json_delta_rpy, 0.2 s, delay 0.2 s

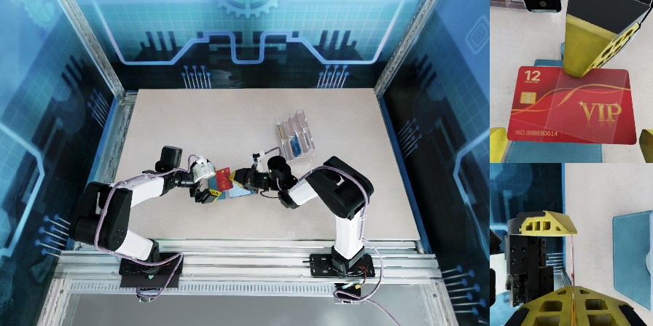R 275 52 91, 22 95 -23, 3 -24 -97, 0. L 266 110 80, 18 -82 -54, -97 -24 3, 93. Camera -159 -6 953, 50 1 -87, 1 -100 -1

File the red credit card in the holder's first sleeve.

{"right": {"grip": 0.00}, "left": {"position": {"x": -0.3, "y": 0.3, "z": 0.1}}}
